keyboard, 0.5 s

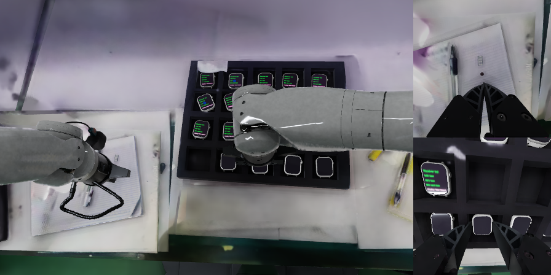R 10 824 154, 3 100 -9, 100 -3 0, 37. L -341 826 133, 1 100 -1, 99 -1 -12, 5. Camera 846, -13 96 26, 99 14 0

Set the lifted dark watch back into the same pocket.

R> x7 L> f4 s1 x4
